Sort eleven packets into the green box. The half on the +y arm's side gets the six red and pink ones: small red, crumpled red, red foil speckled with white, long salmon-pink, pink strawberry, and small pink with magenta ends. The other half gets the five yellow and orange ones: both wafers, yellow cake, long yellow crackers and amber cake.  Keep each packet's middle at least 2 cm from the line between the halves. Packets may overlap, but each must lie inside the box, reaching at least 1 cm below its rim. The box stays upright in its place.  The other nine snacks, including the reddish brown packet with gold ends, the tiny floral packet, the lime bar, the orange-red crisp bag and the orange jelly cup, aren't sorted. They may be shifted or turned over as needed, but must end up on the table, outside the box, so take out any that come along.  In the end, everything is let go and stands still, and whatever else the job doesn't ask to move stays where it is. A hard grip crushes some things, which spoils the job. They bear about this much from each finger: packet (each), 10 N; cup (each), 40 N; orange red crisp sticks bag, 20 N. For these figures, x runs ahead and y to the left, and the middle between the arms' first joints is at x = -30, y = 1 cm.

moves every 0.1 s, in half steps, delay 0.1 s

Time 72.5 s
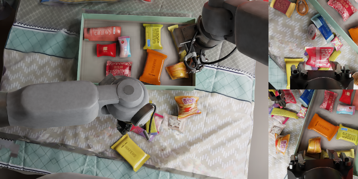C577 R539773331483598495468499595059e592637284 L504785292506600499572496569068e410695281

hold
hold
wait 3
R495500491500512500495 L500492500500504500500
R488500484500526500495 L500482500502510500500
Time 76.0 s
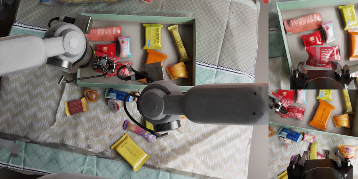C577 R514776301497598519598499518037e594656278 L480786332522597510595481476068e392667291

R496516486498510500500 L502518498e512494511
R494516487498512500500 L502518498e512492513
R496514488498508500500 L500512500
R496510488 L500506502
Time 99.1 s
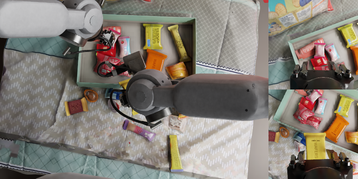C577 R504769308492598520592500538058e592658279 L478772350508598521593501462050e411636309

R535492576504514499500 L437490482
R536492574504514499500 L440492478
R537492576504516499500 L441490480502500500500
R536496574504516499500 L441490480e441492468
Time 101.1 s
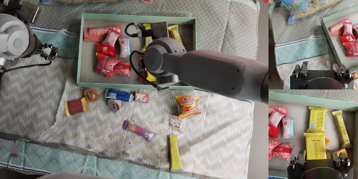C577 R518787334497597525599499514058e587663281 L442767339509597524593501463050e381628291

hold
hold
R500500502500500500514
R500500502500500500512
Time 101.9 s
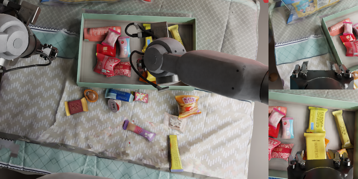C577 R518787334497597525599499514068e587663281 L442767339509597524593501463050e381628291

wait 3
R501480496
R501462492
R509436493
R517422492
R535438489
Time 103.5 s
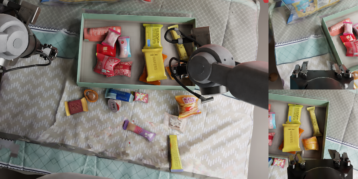C577 R542771325497597525599499514068e609650265 L442767339509597524593501463050e381628291

R560486494
R556486494
R548486495
R536486499
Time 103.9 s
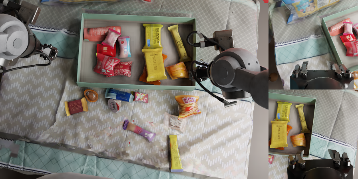C577 R554769322497597525599499514068e615646258 L442767339509597524593501463050e381628291

R521490503
R517492504
R518490502e506474497
R523490503e504472499
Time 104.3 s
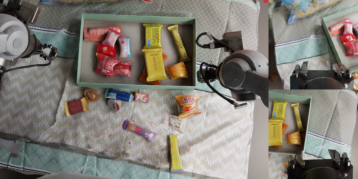C577 R558769321497597525599499514068e617644254 L442767339509597524593501463050e381628291

R517490506
R517492504
R517492504
R517490504
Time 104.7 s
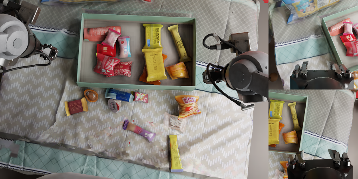C577 R562768320497597525599499514068e618641254 L442767339509597524593501463050e381628291

R511490505e500478502
R507492507e499480506
R501492508
R499494508
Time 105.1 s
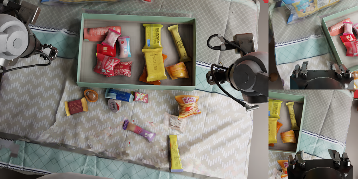C577 R564768320497597525599499514068e619639253 L442767339509597524593501463050e381628291

R499494508
R501494508
R501496506
hold
hold
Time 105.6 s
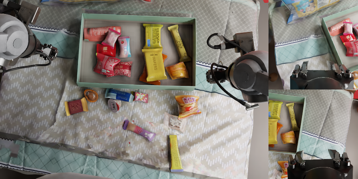C577 R564767321497597525599499514068e619638254 L442767339509597524593501463050e381628291

hold
hold
hold
hold
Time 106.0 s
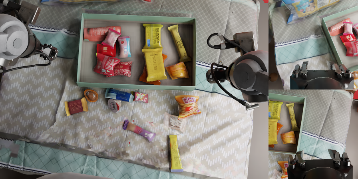C577 R564767321497597526599499514068e619638254 L442767339509597524593501463050e381628291

hold
hold
hold
hold
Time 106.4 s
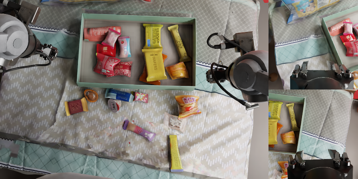C577 R564767321497597526599499514068e619638254 L442767339509597524593501463050e381628291

hold
hold
hold
hold
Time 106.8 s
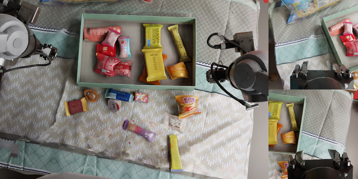C577 R564767321497597526599499514068e619638254 L442767339509597524593501463050e381628291

done
